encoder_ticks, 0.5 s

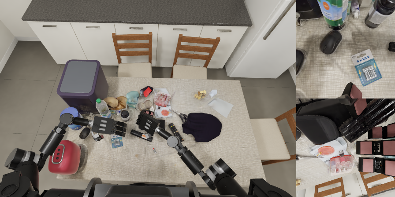R joints 129 -97 -135 -54 -91 -16 66, 545 -8 102, 3 52 -86, 97 18 14, 29, tips -27 91 160, -23 139 167, -41 136 122, -38 157 98. L joints 38 57 135 72 65 73 84, 425 301 132, -70 -25 -67, -66 59 47, 115, tips -32 -93 163, 50 -213 208, 42 -241 185, 42 -259 153. Camera 79 -17 1371, 47 1 -88, 3 -100 0
3521,941,517,1436,1011,1861,2803,29,-27,91,160,-23,139,167,-41,136,122,-38,157,98,2483,2696,3583,2866,2785,2880,3000,115,-32,-93,163,50,-213,208,42,-241,185,42,-259,153

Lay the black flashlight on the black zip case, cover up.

3532,944,499,1452,1065,1870,2766,28,-27,91,161,-23,140,167,-41,136,122,-38,158,99,2483,2696,3583,2866,2785,2880,3000,114,-31,-93,163,50,-213,208,42,-241,185,41,-259,152
